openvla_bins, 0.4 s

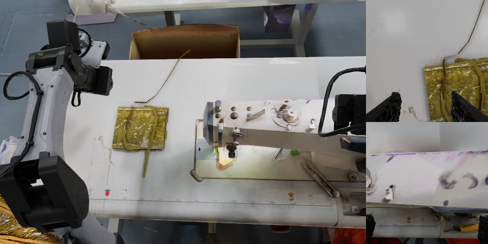R 334 -13 583, 11 -3 99, 99 3 -11, 94. L -213 -101 824, 14 2 99, 98 13 -14, 46. Camera 864, -9 -42 -90

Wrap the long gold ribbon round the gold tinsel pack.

128 128 128 128 128 128 255 92 140 109 128 123 115 137
